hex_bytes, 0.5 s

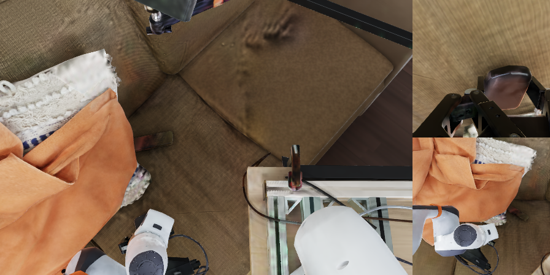R -160 1248 211, -13 92 38, -93 2 -36, 54. Camera 1424, 0 93 36, 100 0 0

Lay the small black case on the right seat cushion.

39044A76F8DF87E805D6B
